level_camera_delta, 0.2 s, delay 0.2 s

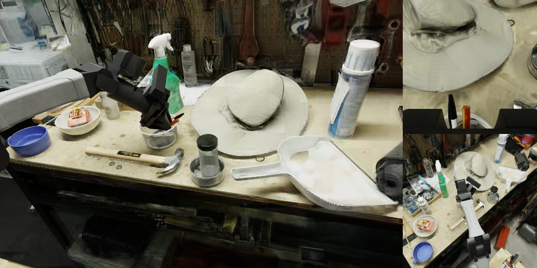R -129 411 621, 74 65 17, -1 27 -96, 20. Camera 468, -4 58 81, 100 8 0

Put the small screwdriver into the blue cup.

R500500500500500500480
